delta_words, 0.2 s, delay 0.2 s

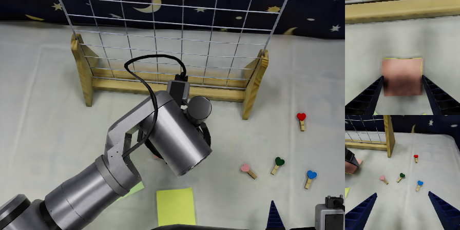R 238 767 94, -6 58 81, 100 0 7, 103. L 5 858 238, 4 96 26, 99 0 -15, 76. Camera 876, 0 94 33, 100 0 0

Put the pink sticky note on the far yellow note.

L down 3 near 1 tipaway 0 open 15
